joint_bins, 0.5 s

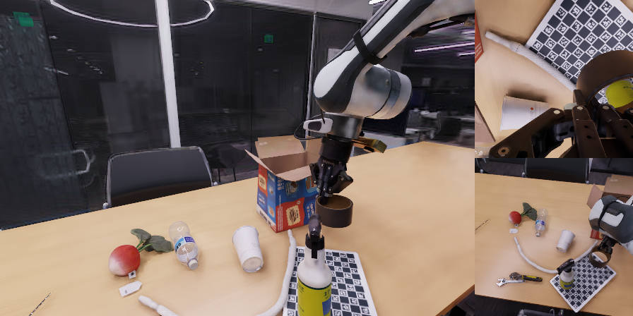R joints -4 -4 1 -140 16 134 -102, 474 14 214, 0 17 -99, -100 4 0, 8. Camera 56 434 501, 88 -38 -29, -40 -92 -2

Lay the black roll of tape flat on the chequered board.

132 140 129 108 135 155 124 0
